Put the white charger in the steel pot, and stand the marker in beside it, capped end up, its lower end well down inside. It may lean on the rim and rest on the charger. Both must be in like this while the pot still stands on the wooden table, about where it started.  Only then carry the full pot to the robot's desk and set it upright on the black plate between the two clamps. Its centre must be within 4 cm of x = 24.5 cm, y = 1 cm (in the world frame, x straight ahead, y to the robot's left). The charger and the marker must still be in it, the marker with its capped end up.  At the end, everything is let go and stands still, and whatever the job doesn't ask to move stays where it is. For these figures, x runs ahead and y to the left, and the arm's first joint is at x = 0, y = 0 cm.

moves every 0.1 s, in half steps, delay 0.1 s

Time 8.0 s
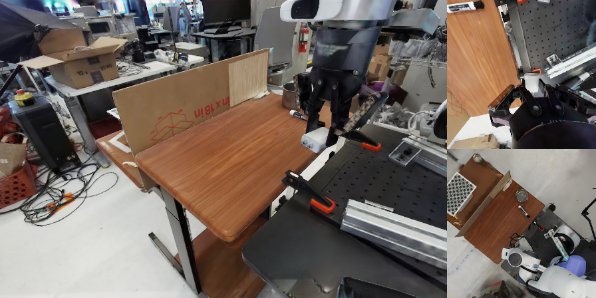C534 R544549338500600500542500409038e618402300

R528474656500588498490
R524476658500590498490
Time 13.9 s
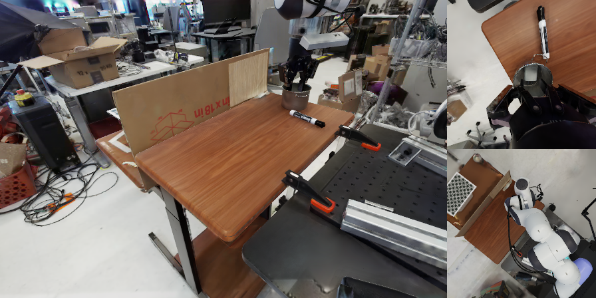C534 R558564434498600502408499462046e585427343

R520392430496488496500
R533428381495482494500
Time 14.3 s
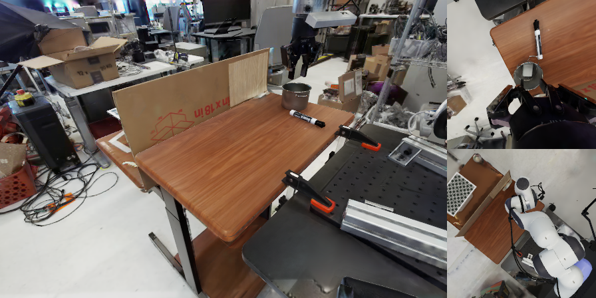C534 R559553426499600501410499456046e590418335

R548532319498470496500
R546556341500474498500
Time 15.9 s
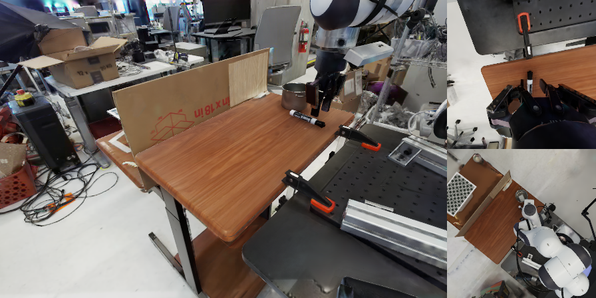C534 R567569395500600500419500441046e592414329

R500494498
R500496498
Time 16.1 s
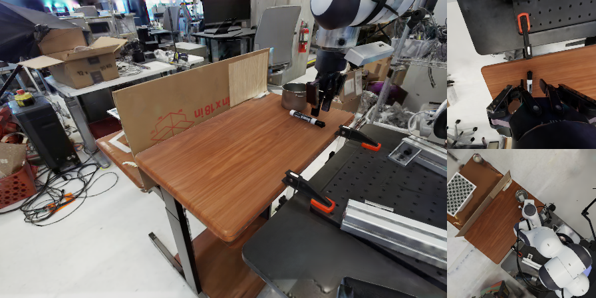C534 R567569395500600500419500441046e593414328

hold
hold
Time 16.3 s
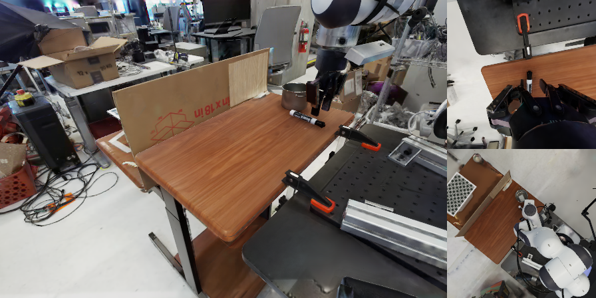C534 R567568395500600500419500441046e593414328

hold
hold
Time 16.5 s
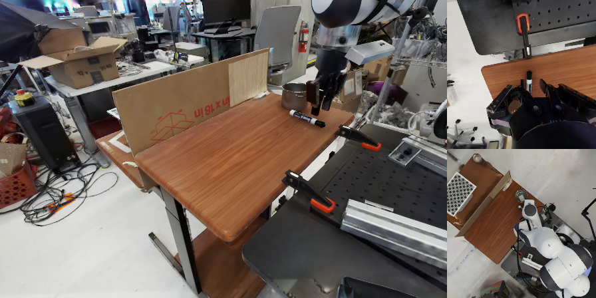C534 R567568395500600500419499441046e593413328

R500512502500502498500
R500524502
R498536504500504498500
R499548506500506498500
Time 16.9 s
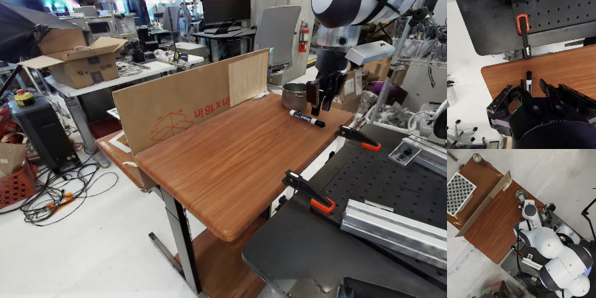C534 R567569395499600499419499442046e593414328

R501554508
R501554510
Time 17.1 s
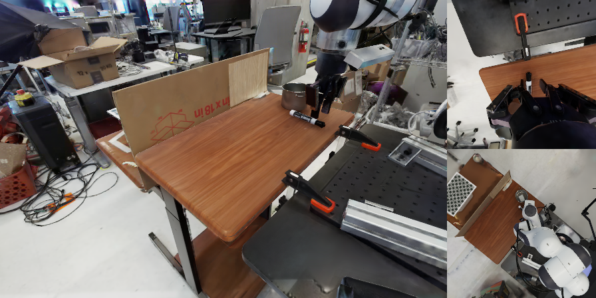C534 R567572394499600499418499443046e592415330

R499546512
R495538516
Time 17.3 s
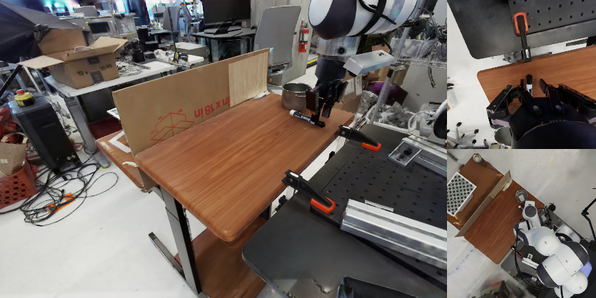C534 R568574393500600499418499443046e590416331

R493528517
R493520517
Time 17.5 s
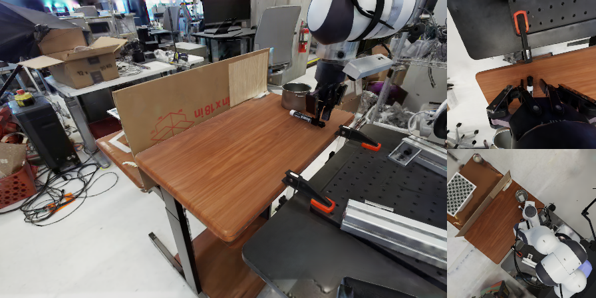C534 R568576393500600499418499443046e590417332

R493516517
R495514514
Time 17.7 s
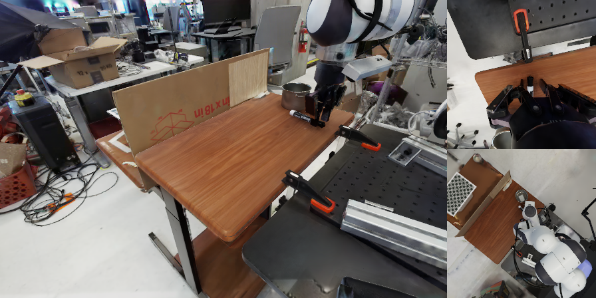C534 R568576394500600499418499443046e589418333

R495514514502500500460
R495516512502500500460
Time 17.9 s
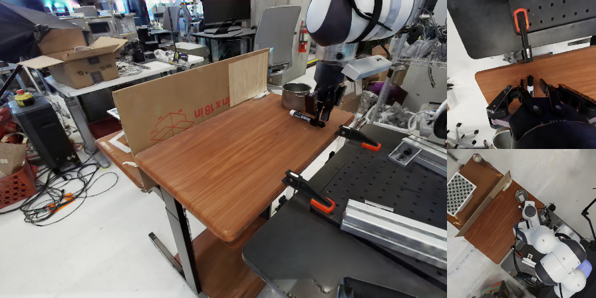C534 R568576394500600499418499443043e589418333

R497514510502500498460
R497512508500498498467
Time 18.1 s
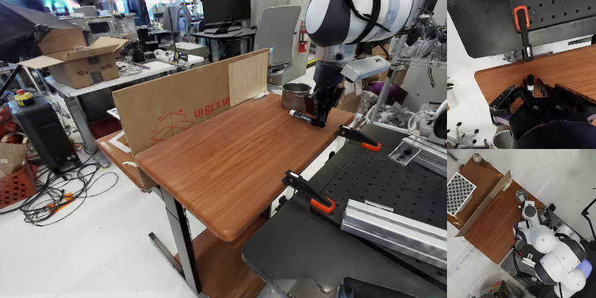C534 R567577395500600500418500443023e589418334

R499508506500500498477
R498504502500500500484
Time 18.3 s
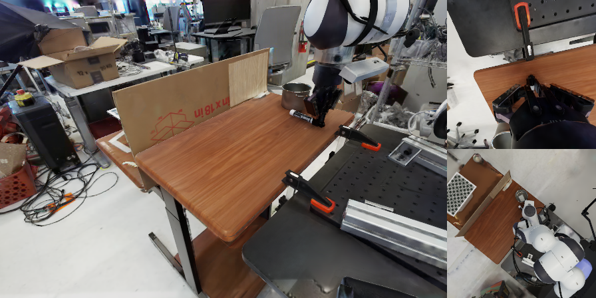C534 R567577396500600500418500443016e588419334

R500504498500500500484
R502504496500500498484
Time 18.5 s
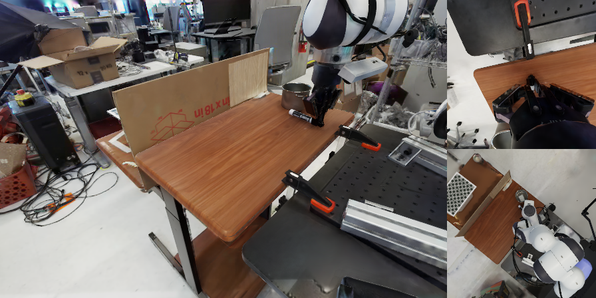C534 R567577396500600500418500443016e588419334

R502504496
R502504496
R502504496
R502504496
R486492483
R471480468
R456460456496504502490
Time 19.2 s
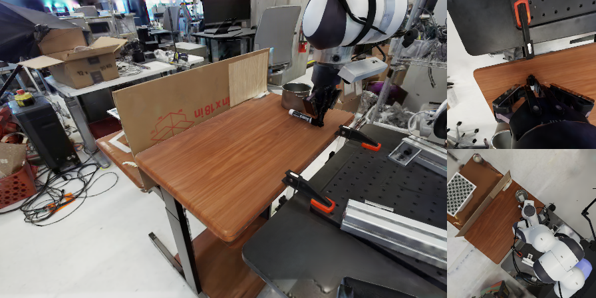C534 R566577395500600500418500443016e587419334

R447440447494508505490
R460406459481522514490
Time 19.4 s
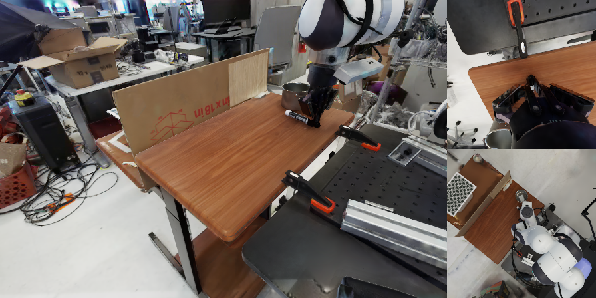C534 R561576393499600500418500443016e587418332

R478376474470536525490
R493346495457550534490
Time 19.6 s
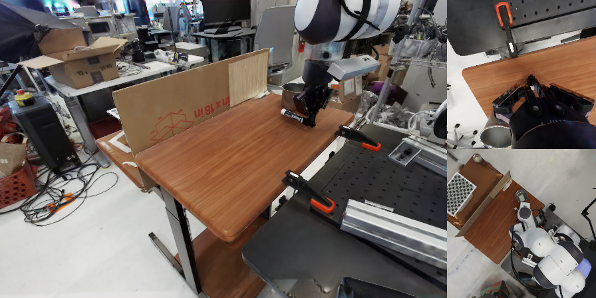C534 R558572391496600495414494449016e589416329

R499328512449558539490
R502328524441558539490
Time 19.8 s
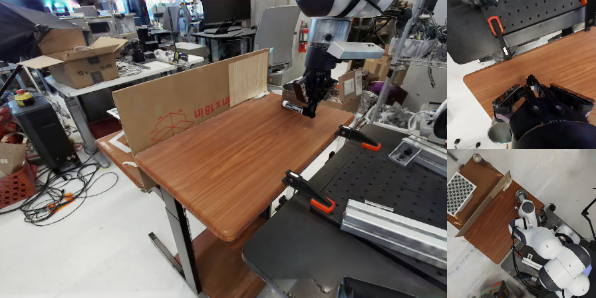C534 R557562392485598485409481463016e596412327

R501338528437558536490
R499364536432556530490
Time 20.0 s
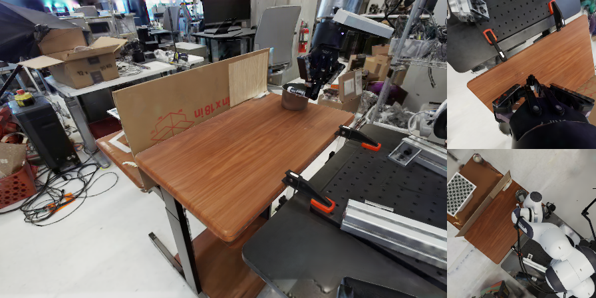C534 R558549395472592473408466481016e601410326

R500388544428554527490
R501418556424550521490
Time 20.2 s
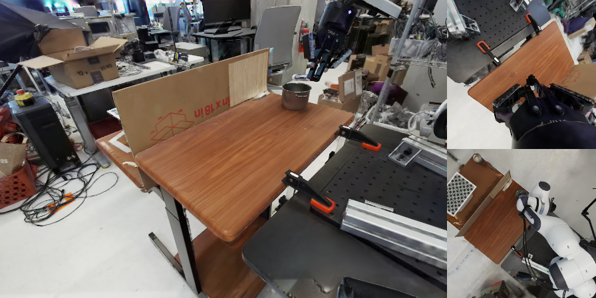C534 R558540398459584464410457500016e604411329

R506442570419548517490
R510464583415542512490
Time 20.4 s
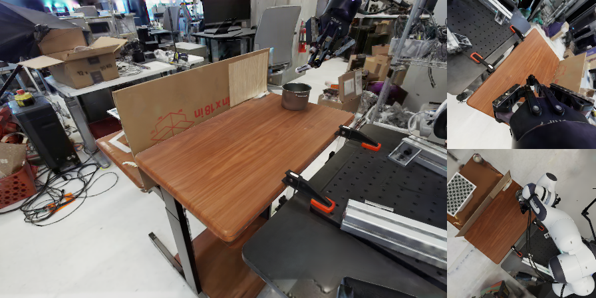C534 R558534402449573455414453521016e604415336

R512476593411536510490
R515486595412530508490
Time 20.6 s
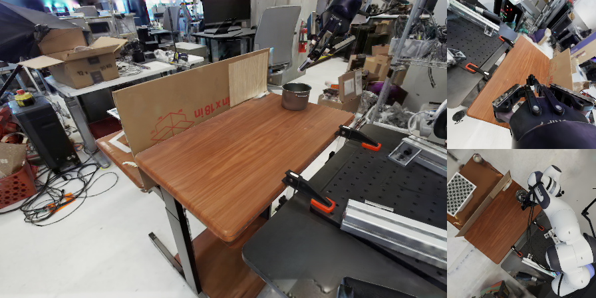C534 R559532408440560448420455540016e603422346

R517492597414524506490
R515492581426514503490
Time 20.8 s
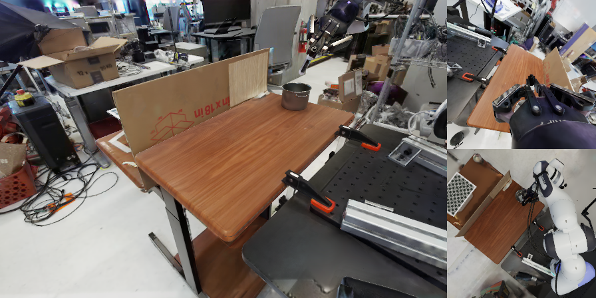C534 R560532415433547442426462555016e604432356

R512490567436508502490
R508484543456500498490
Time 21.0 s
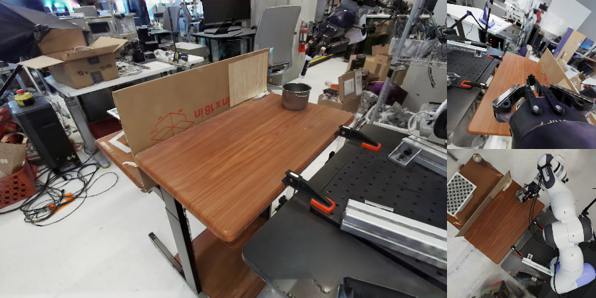C534 R561533421429535439429469564016e606443364

R504478524474496496490
R503470510483494493490
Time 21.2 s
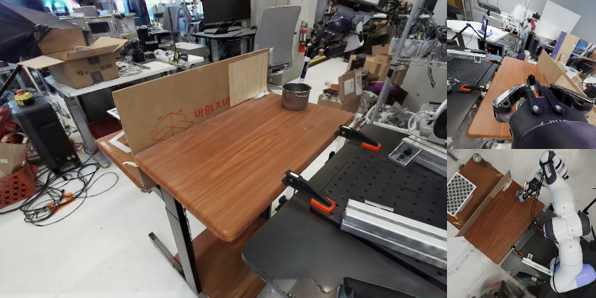C534 R562535423429530437430473566016e608449368

R500464502489496493490
R502462498490496495490
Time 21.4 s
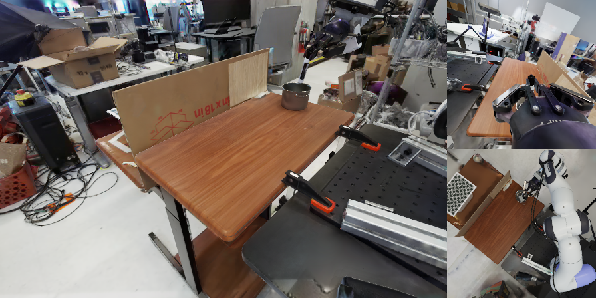C534 R561535424429530436429474566016e608451369

R506466495491498495490
R508474495491498495490
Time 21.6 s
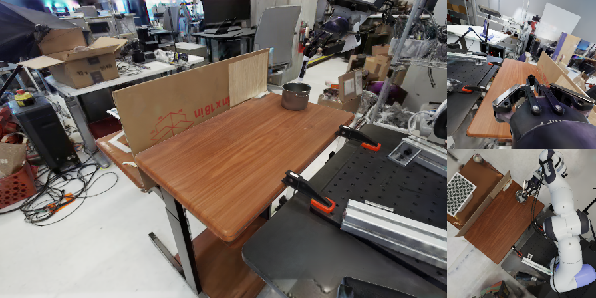C534 R561532424430529435429476566016e608451369

R508484495496500496490
R508492495
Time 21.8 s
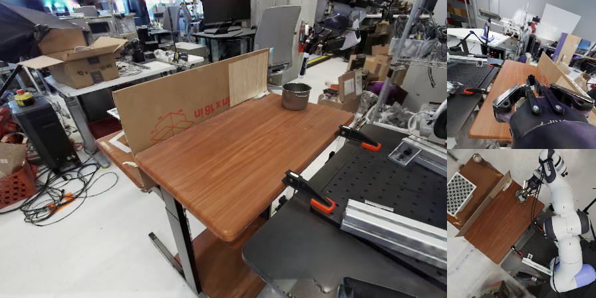C534 R561531424430529434428477566016e608451369

R507498493
R505498493
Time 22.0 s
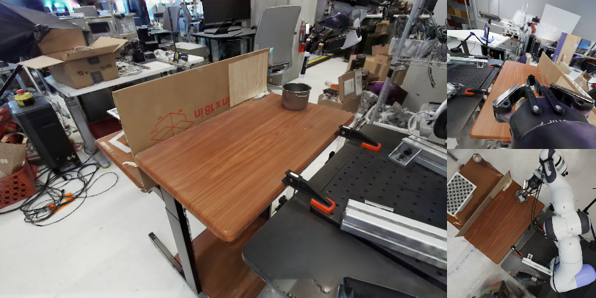C534 R562531424430528434428478566016e608451369

R503498494
R501498494
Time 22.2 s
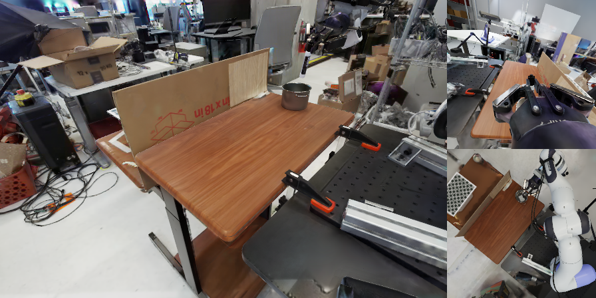C534 R562530425430529434428478566016e608451369

R501500494
R499500494
R499502494
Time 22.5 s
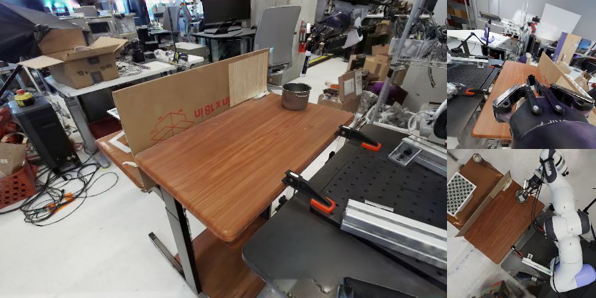C534 R562530424431529434428478566016e608451369

R498502496
R498504498
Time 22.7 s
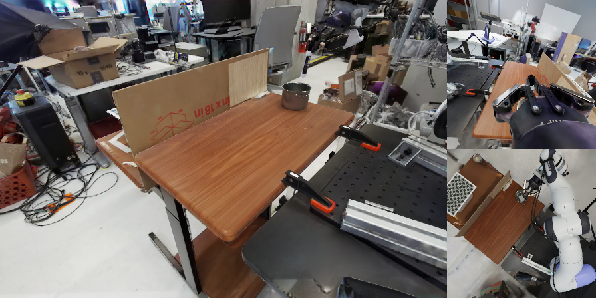C534 R562530424430529434428479566016e608450369

R496504500
R496504500
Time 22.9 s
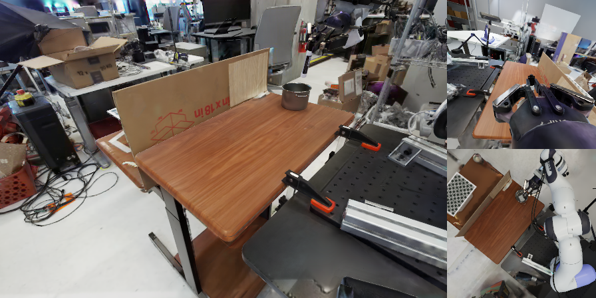C534 R562530424430528434428479566016e608450369

R496504500
R498504502
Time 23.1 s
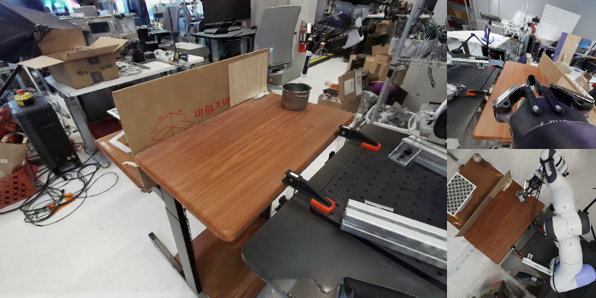C534 R562530423431528434428479566016e608450369

R498504502
R500504504
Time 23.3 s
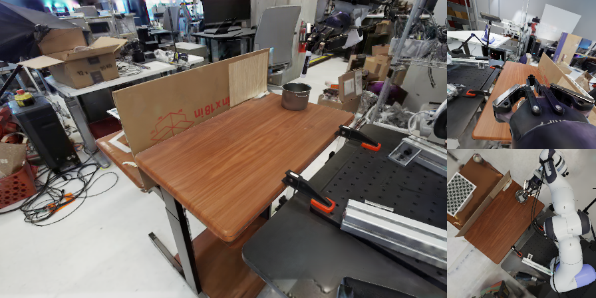C534 R562530423431528434428479566016e608450369

R500504504
R502524504
R504542504
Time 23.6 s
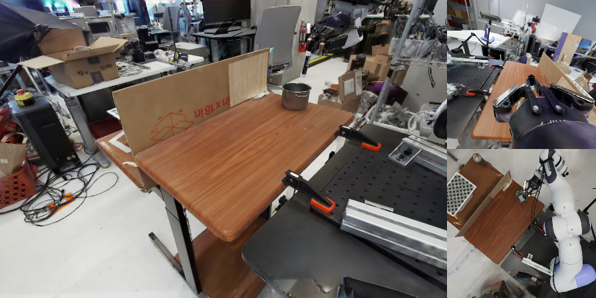C534 R562531424431529434428478566016e608450369

R509560505
R509574509
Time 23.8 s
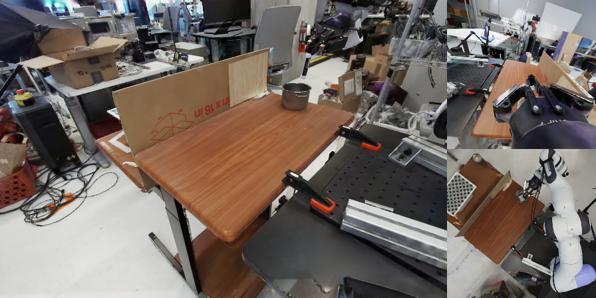C534 R562533424431530435428478566016e608451369

R509580511
R511580515
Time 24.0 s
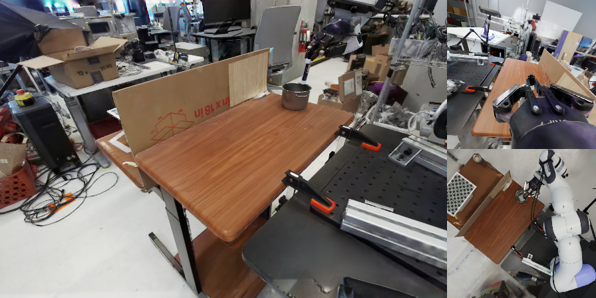C534 R563538423431530435428478566016e608453370

R510570517
R508562519
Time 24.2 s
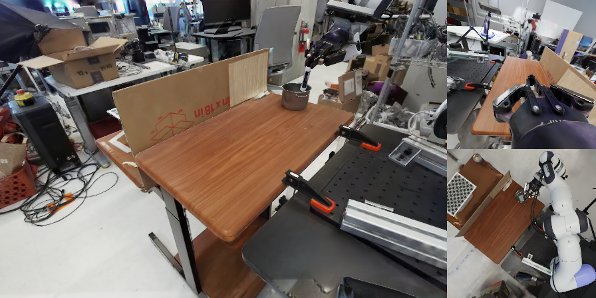C534 R564544423431530435428479566016e608456371

R506556520
R504554518
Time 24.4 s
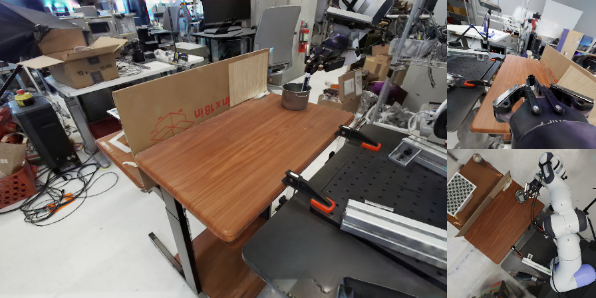C534 R564548423431530435428479566016e608459372

R502548518
R501544516
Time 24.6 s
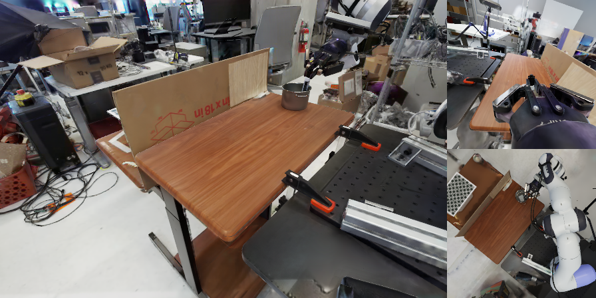C534 R564551423431530435428479566016e608461373

R501530516
R501520516
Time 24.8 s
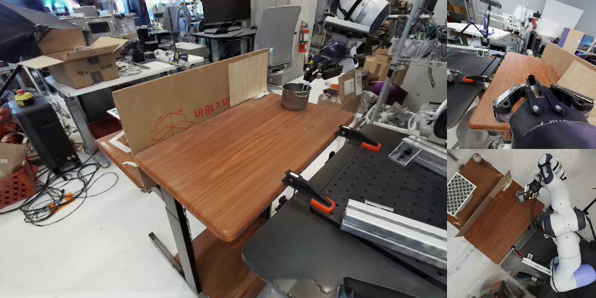C534 R564553423431530434428479566016e608463374

R501512516498500502515
R501508514498500502515
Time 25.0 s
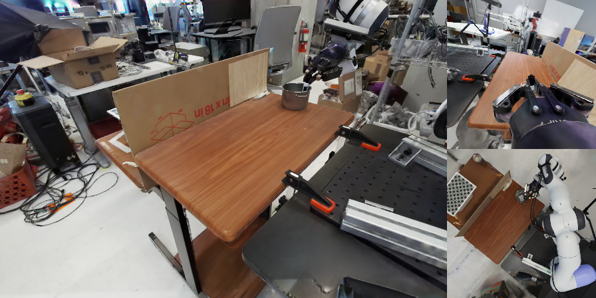C534 R564554424431530434428479566016e608464374

R501508514498500502515
R501508512498500502507
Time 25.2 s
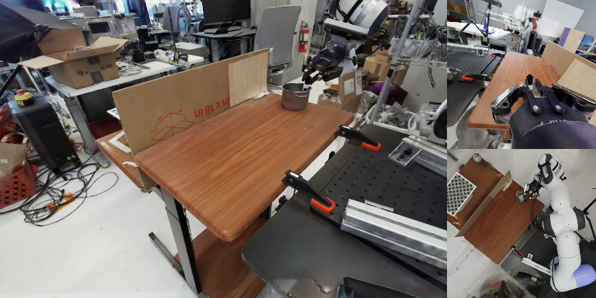C534 R564554424431530434428478566031e609464374

R512494521
R523478530
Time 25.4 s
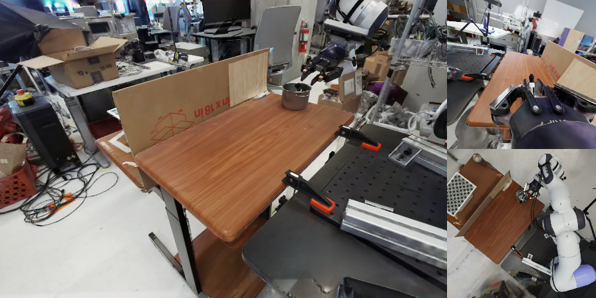C534 R564555425431530435428478566031e609465374

R519462536511496491500
R510452539524492480500
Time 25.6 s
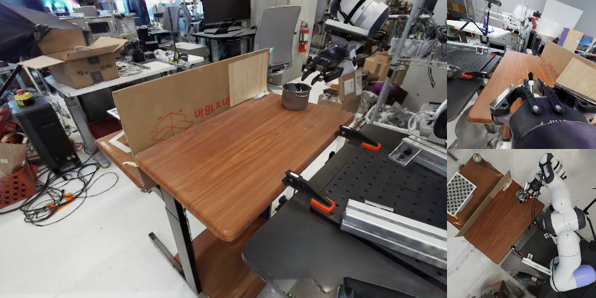C534 R566554428430531436429477566031e611466375

R485456531539488464500
R462462524552484453500
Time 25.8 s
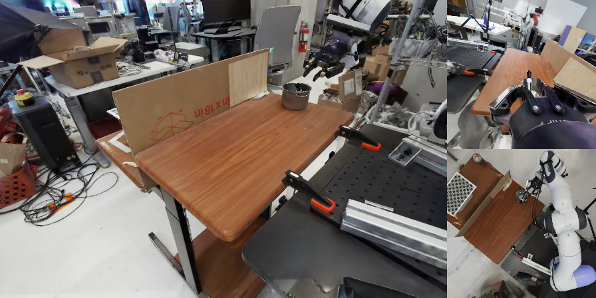C534 R567552432434540437426476563031e609463374

R445470511557482447500
R439476495559480446500
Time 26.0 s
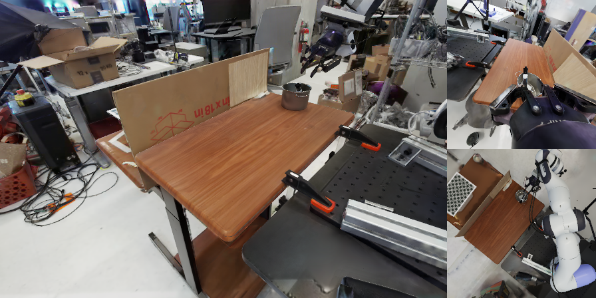C534 R564550436443557441420478556031e603456370

R444488485557478447500
R456498480556480449500
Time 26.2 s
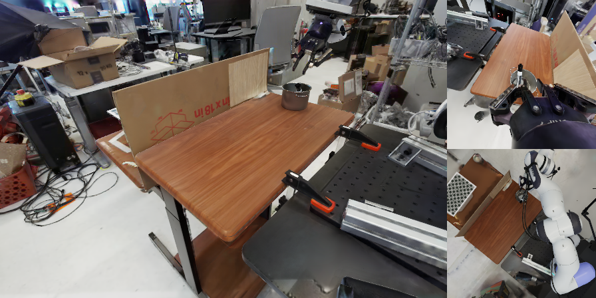C534 R557550438456574449414481547031e595449365

R466506481552480449500
R472512480548482452500
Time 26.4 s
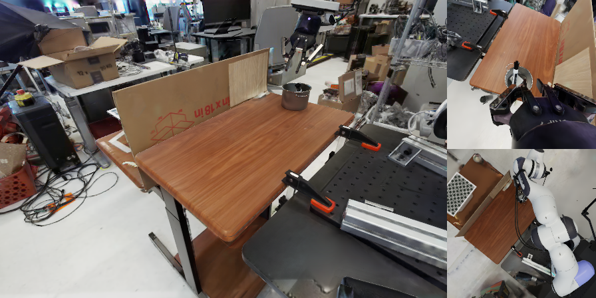C534 R553551438470586458409487538031e588443359

R480510482538486458500
R488508483531490465500
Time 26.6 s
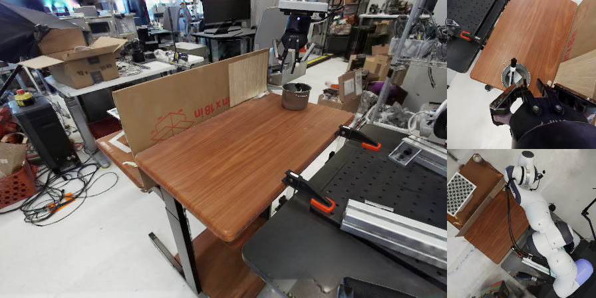C534 R549553438483593467405494532031e582440353

R503502484518494478500
R515494485511500489500
